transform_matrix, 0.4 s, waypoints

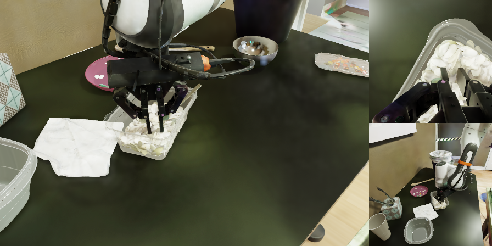R 470 49 50, -3 -1 -100, 51 86 -2, 19. Camera 67 311 435, 60 -50 -62, -65 -76 -1
matrix: -0.861 0.509 -0.025 0.470 0.509 0.861 -0.013 0.049 0.015 -0.024 -1.000 0.050; gripper: 0.019

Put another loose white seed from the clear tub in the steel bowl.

matrix: -0.860 0.510 -0.002 0.471 0.510 0.860 -0.002 0.050 0.001 -0.003 -1.000 0.043; gripper: 0.020
